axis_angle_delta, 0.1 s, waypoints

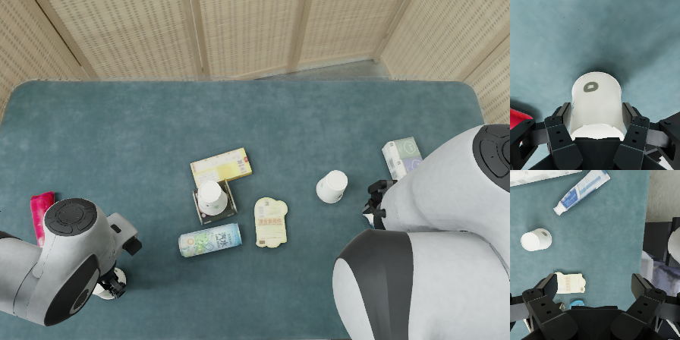R 329 -240 314, -1 -1 -100, -100 -2 1, 85. L 275 286 58, -23 19 -95, -63 -77 0, 60. Camera 235 -37 870, 35 -2 -93, 0 -100 2

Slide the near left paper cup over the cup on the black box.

left position: 0.9 -1.9 8.0; rotation: -0.47 -0.32 -0.82 1.4; gripper: 6.0
